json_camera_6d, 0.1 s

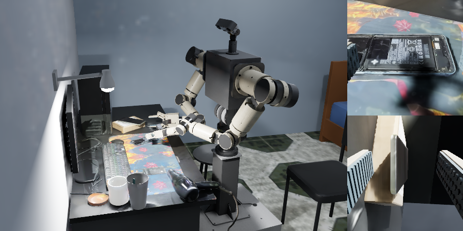R -144 37 2236, -99 6 13, -10 -95 -30, 52. L -126 113 2070, -52 13 84, 82 -20 54, 76. Camera 871, 0 -94 -34
{"right": {"position": [-0.144, 0.037, 2.236], "rotation": [-0.105, 0.313, -0.944, -0.097, -0.948, -0.304], "gripper": 0.052}, "left": {"position": [-0.126, 0.113, 2.070], "rotation": [-0.234, -0.972, 0.001, 0.820, -0.196, 0.538], "gripper": 0.076}}

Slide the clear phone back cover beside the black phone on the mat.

{"right": {"position": [-0.144, 0.037, 2.236], "rotation": [-0.105, 0.314, -0.944, -0.096, -0.948, -0.305], "gripper": 0.053}, "left": {"position": [-0.128, 0.120, 2.061], "rotation": [-0.245, -0.970, -0.002, 0.815, -0.207, 0.542], "gripper": 0.075}}
